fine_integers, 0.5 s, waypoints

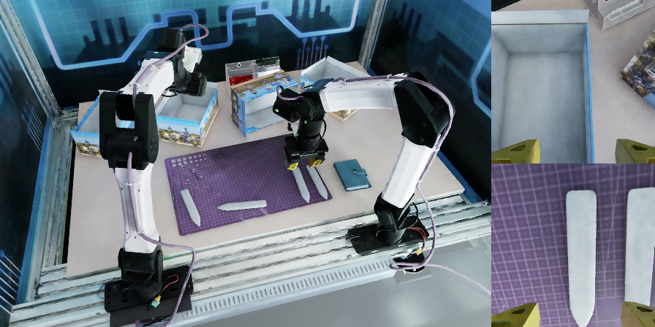R 227 -144 77, 5 2 -100, -6 -100 -2, 44. L 492 112 200, 60 -32 -74, -47 -88 0, 42. Camera -438 176 856, 67 -16 -73, -24 -97 -1
22695,-14422,7695,-31209,898,-702,4431,49165,11209,19998,26925,-6723,10517,4188

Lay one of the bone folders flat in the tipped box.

21633,-14747,7913,-31377,862,-45,4422,49161,11200,19985,26932,-6729,10491,4276
